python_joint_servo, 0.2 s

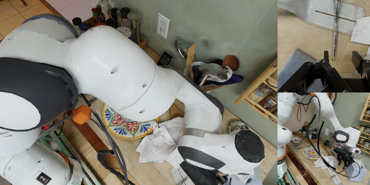R joints 17 20 -59 -130 28 138 -56, 394 -356 86, 0 0 -100, 12 99 0, 46. Camera 157 -259 824, 34 35 -87, 73 -69 1
arm.servo_j([0.293, 0.347, -1.026, -2.265, 0.480, 2.406, -0.972])
arm.gripper.move(0.046)

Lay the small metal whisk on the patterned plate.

arm.servo_j([0.274, 0.357, -1.005, -2.271, 0.498, 2.420, -0.987])
arm.gripper.move(0.028)
